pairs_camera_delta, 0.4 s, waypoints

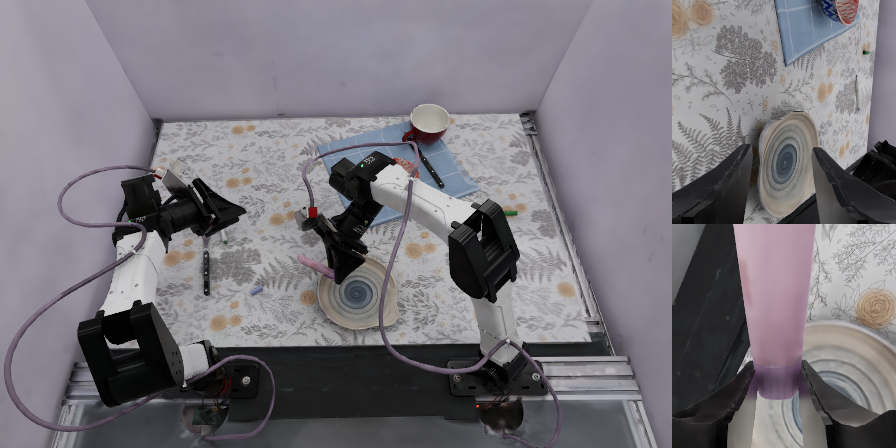R -4 103 866, -57 81 15, -43 -45 79, 22. L -218 -24 909, 63 -32 71, 55 -46 -69, 36. Camera 943, -3 -52 -86

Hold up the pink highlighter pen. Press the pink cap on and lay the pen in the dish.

R: position x=+28 y=+13 z=+36 rotation rx=+12.7 ry=-5.4 rz=-17.8 grip=-22 | L: position x=-34 y=-6 z=+40 rotation rx=-8.6 ry=-12.8 rz=+5.5 grip=+1
